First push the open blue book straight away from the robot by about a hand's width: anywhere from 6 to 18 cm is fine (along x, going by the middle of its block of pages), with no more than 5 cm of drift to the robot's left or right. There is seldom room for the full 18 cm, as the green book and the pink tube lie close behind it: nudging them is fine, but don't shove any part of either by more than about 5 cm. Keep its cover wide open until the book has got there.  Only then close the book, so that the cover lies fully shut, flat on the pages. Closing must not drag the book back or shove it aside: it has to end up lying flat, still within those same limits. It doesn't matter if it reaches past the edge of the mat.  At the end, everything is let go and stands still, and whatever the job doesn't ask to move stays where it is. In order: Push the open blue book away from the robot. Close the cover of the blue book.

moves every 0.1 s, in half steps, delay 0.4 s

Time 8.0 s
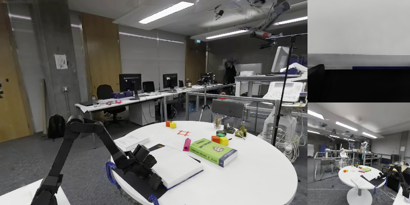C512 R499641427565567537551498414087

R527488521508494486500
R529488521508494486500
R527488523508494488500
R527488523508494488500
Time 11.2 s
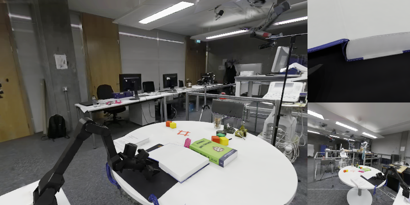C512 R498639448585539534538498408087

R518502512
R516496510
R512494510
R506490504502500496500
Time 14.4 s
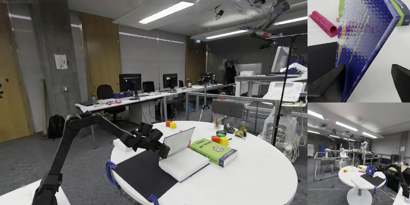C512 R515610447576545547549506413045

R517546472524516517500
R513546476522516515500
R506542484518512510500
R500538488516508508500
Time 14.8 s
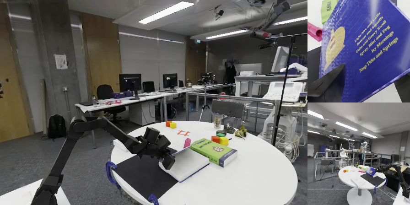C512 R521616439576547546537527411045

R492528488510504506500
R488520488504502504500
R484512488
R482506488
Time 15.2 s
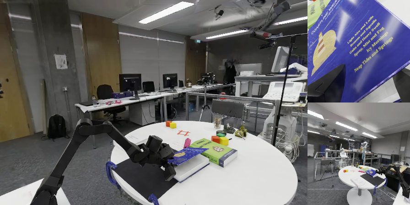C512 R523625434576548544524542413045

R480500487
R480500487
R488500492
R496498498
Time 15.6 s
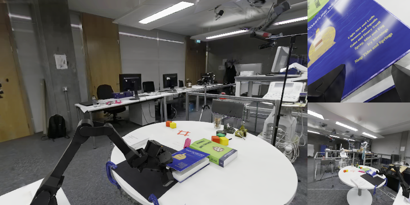C512 R520629432575548544522546414045

hold
hold
hold
hold
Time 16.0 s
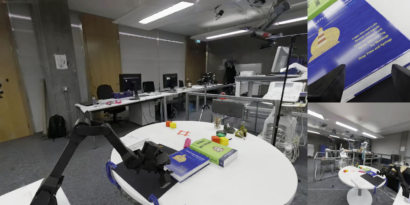C512 R517629430576548544522546414045

R492494496494498498540
R484488494488496498540
R470474487478490495527
R458464483468486493505
R448454481462482489500
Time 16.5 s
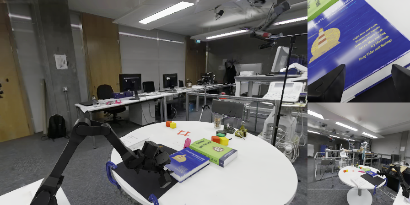C512 R517628430576548544522545414052

R446450483460480489500
R446450487462480489500
R448450489466482489500
R462462491474488491500
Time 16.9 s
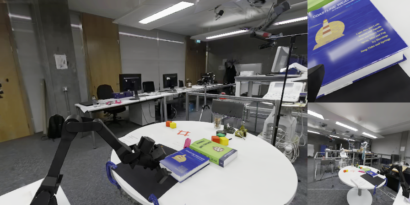C512 R510622427574552542531529410087

R474474495482492494500
R488488498492496498500
R496498498
hold
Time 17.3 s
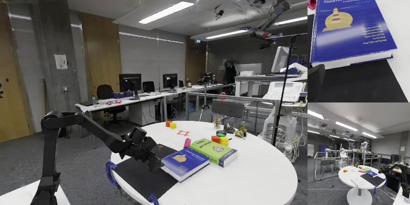C512 R501612424572557539545504411086

hold
hold
hold
hold
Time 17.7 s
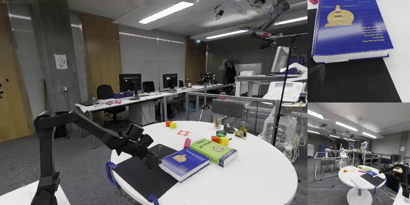C512 R498610423572558538547498412086

hold
hold
hold
hold
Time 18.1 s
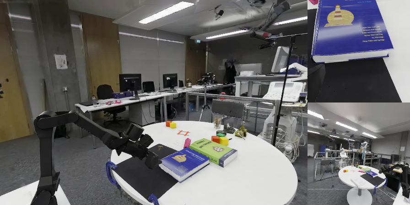C512 R498610423572558538547499412086

hold
hold
hold
hold
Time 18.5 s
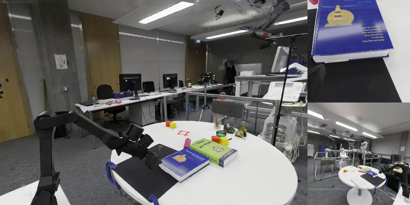C512 R498610423572558538547499412086

hold
hold
hold
hold
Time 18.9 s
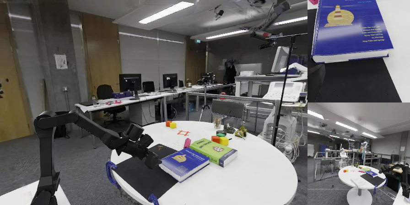C512 R498610423572558538547499412086

done
